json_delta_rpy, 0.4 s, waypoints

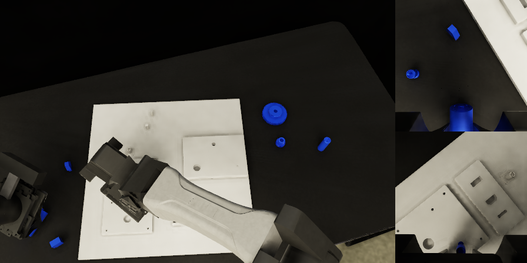R 359 54 30, 30 21 -93, 59 -81 1, 37. L 396 304 24, 27 -28 -92, -70 -71 0, 30. Camera 146 -5 777, 42 -12 -90, -29 -96 0

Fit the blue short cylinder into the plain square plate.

{"right": {"position": {"x": 3.5, "y": -7.9, "z": 75.0}, "rotation": {"roll": 2.1, "pitch": -1.8, "yaw": -2.0}}, "left": {"position": {"x": -1.2, "y": -6.5, "z": 57.5}, "rotation": {"roll": -0.3, "pitch": -0.4, "yaw": 0.6}, "grip": 0.25}}
